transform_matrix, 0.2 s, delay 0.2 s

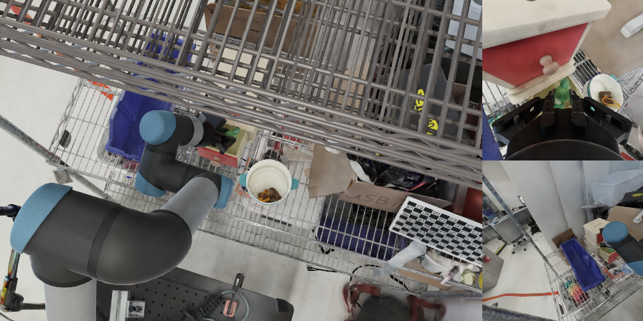R 626 26 106, 36 -43 -83, -55 -82 19, 28. Camera 241 -146 1362, 25 9 -96, 32 -95 0
matrix: 0.757 -0.545 0.360 0.626 -0.384 -0.818 -0.429 0.026 0.528 0.186 -0.828 0.106; gripper: 0.028

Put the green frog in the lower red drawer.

matrix: 0.760 -0.543 0.356 0.625 -0.384 -0.818 -0.428 0.025 0.524 0.189 -0.830 0.082; gripper: 0.000
